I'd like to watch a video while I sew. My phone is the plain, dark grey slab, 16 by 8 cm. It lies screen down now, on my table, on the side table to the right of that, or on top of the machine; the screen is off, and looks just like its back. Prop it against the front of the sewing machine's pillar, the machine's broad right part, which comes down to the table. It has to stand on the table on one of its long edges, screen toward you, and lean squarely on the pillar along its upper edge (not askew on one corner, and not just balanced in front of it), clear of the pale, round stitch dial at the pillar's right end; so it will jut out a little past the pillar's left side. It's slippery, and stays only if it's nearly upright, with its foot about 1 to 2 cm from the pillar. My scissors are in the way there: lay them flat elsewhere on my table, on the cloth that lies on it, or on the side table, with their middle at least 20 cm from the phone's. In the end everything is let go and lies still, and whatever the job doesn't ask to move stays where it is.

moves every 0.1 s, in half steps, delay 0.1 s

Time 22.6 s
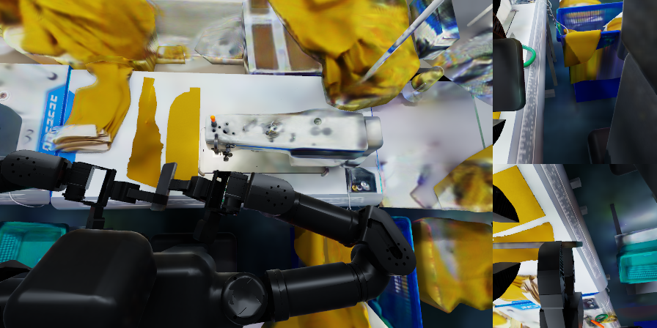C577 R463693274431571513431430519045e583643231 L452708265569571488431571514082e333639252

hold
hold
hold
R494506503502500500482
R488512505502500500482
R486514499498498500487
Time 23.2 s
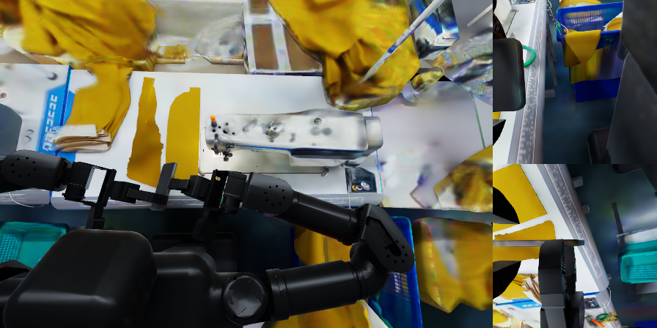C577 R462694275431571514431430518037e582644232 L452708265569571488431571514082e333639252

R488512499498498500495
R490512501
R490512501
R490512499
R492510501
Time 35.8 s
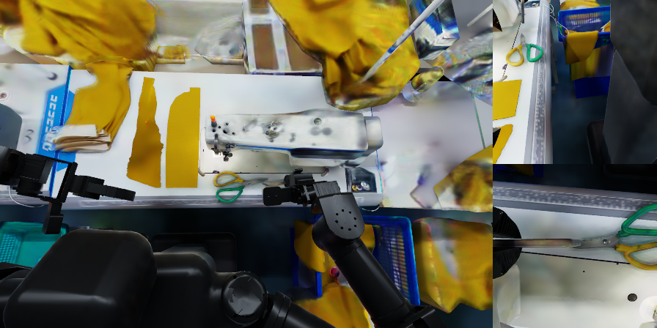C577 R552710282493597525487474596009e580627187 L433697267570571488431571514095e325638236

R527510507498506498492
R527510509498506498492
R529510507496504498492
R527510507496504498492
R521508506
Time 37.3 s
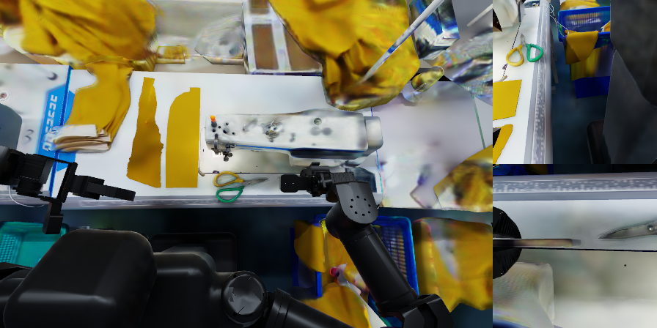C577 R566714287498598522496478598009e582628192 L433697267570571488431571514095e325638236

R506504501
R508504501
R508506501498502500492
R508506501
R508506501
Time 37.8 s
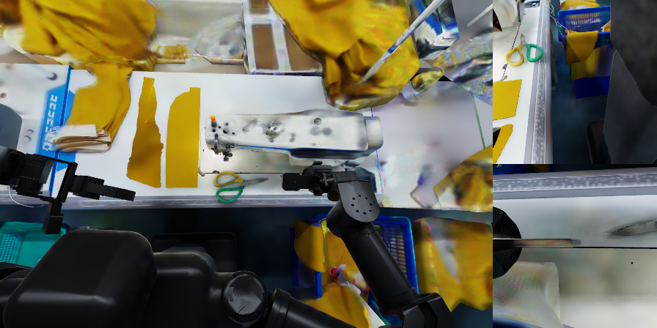C577 R568714288498598522497478598009e582628192 L433697267570571488431571514095e325638236

R508506499
R506506499498502498492
R506506501
R506504501
R506502501
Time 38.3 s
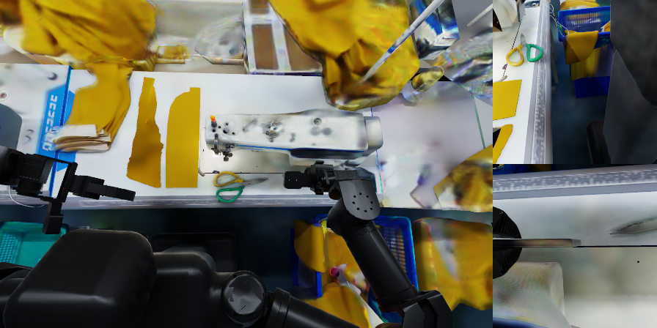C577 R570715288499598521499479598009e583629193 L433697267570571488431571514095e325638236

hold
hold
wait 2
R500506504
R501510510
R501514514496500500492
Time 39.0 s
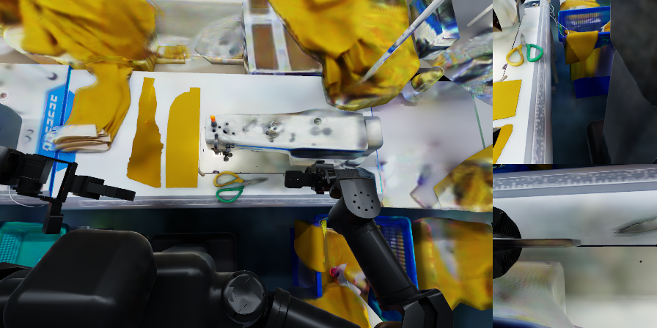C577 R570716289499598521498479598009e583629194 L433697267570571488431571514095e325638236

R501514514
R501510510
R502506504
R502502504500502500514
R501498508500500500507
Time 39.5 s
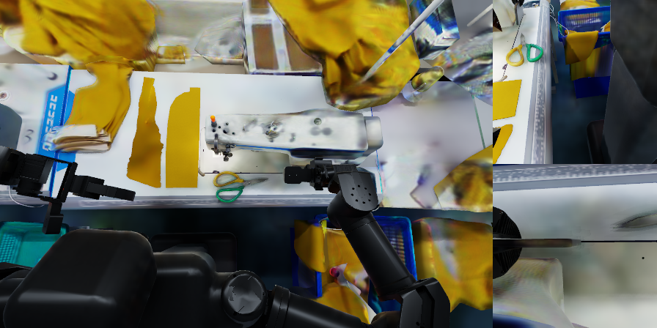C577 R571718291499598519498481598009e584631198 L433697267570571488431571514095e325638236

R499496510504500500505
R499496512510500499500
R499496510512500501500
R499496508510500501500
R499496506512500501500
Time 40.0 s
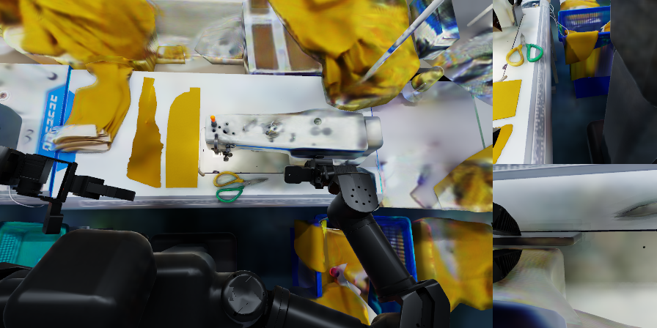C577 R571717294499597525498475597015e583630197 L433697267570571488431571514095e325638236

R499496506516500500500
R498498504516500500500
R496498504516500500500
R496498504518500500500
R498498502518500500500
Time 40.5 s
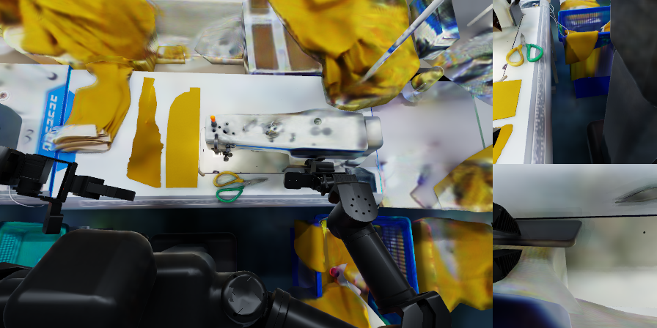C577 R571715297500592540498460592015e582629192 L433697267570571488431571514095e325638236

R498498502518500502500
R496498502520500502500
R498500502522500502500
R496502502524500502500
R498500502524500500500
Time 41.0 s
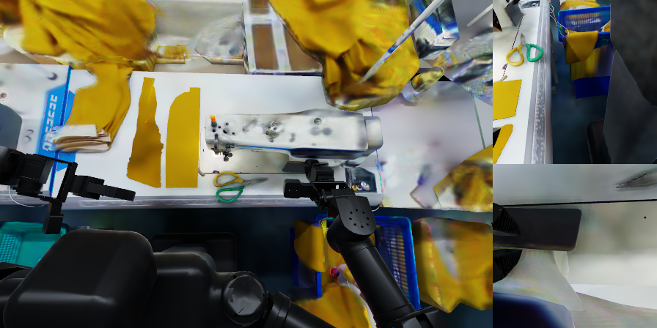C577 R571715298499582557499443582015e580628185 L433697267570571488431571514095e325638236

R498500502524500500500
R496500502522500502500
R496500500520500502500
R498500500518500500500
R498502500518500500500
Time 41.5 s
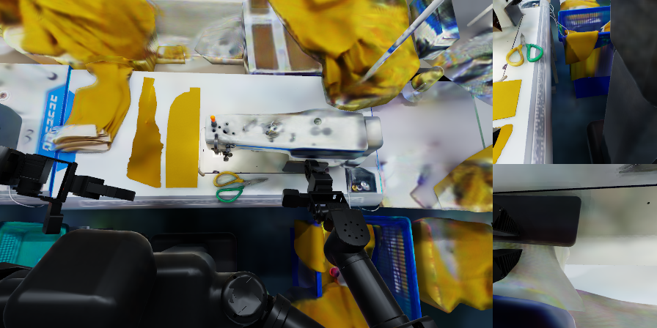C577 R571714299499568573498427568015e578628181 L433697267570571488431571514095e325638236

R498502500518500502500
R498502498518500502500
R499494490510500501500
R500486480
R498484484
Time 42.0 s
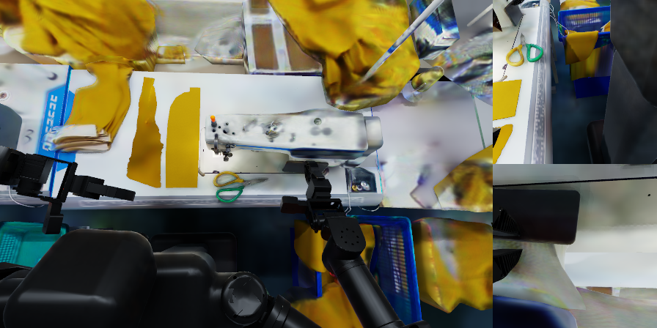C577 R571713299498558582499418558015e577629178 L433697267570571488431571514095e325638236

R498486484500500500522
R498482480500500500522
R500480478500500500517
R498480480500500500506
R498484484
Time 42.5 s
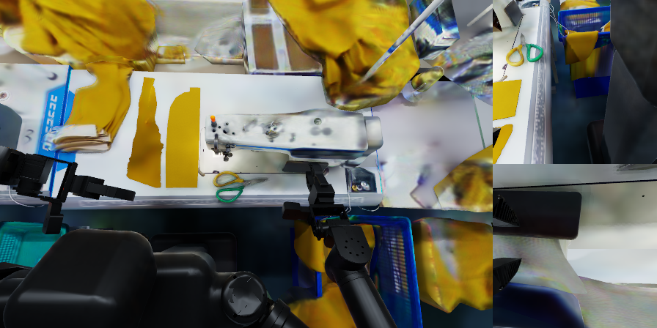C577 R571708294499557582499418557036e573626172 L433697267570571488431571514095e325638236

R498484482500500500523
R498482480500500500523
R498480478498500500517
R498480478498500500506
R500482482
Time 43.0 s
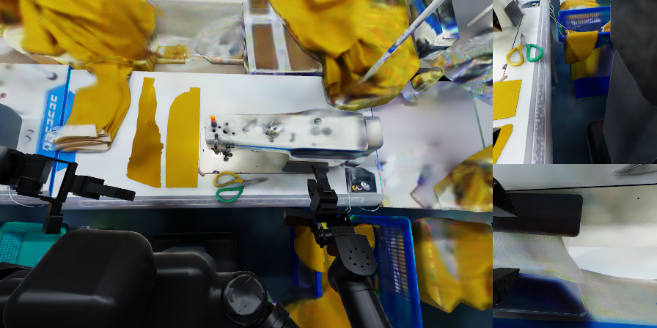C577 R571703289499558582498418558058e569622167 L433697267570571488431571514095e325638236

R499492490
R498498496
hold
hold
hold
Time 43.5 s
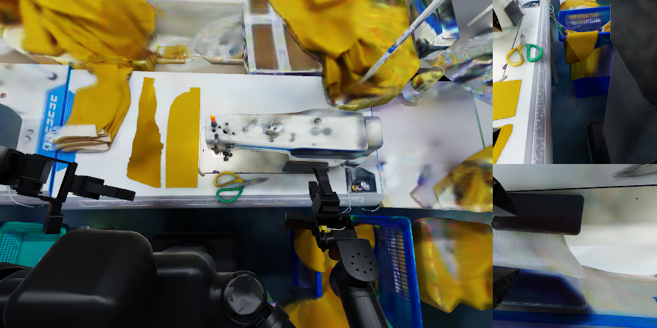C577 R571701288499558582498418558058e566621165 L433697267570571488431571514095e325638236

hold
hold
hold
hold
hold
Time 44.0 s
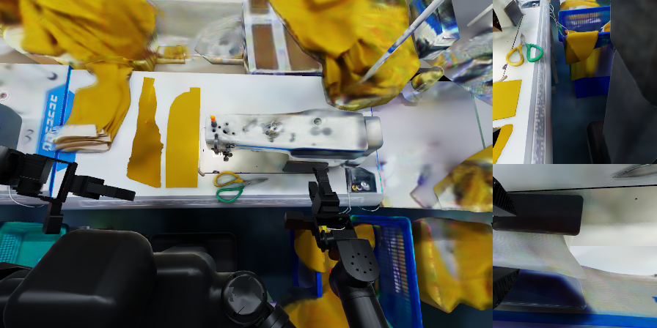C577 R571701288499558581499418558058e566621165 L433697267570571488431571514095e325638236

hold
hold
hold
hold
hold
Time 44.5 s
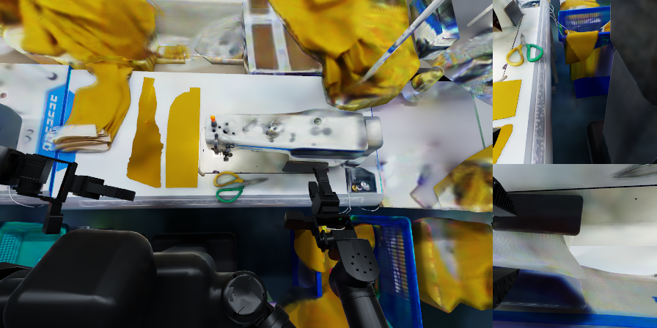C577 R571701288499558581499419558058e566621165 L433697267570571488431571514095e325638236

done
